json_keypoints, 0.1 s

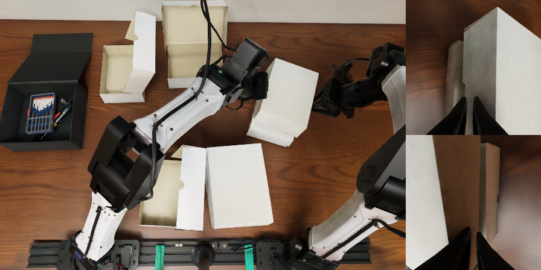R 390 -309 122, 15 49 -86, -28 -81 -51, 4. L 430 -160 134, 33 -59 -74, -25 -81 53, 5. Camera 66 13 790, 33 -3 -94, 1 -100 3
{"right": {"points": [372.2, -367.7, 225.4, 393.7, -299.4, 128.3, 387.1, -318.9, 116.1]}, "left": {"points": [390.4, -89.3, 222.5, 426.6, -169.8, 140.2, 432.9, -149.5, 127.0]}}

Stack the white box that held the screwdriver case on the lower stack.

{"right": {"points": [371.0, -365.5, 223.9, 392.1, -295.3, 128.2, 385.9, -314.0, 115.9]}, "left": {"points": [388.7, -90.0, 214.8, 424.5, -169.3, 131.2, 430.4, -149.4, 118.5]}}
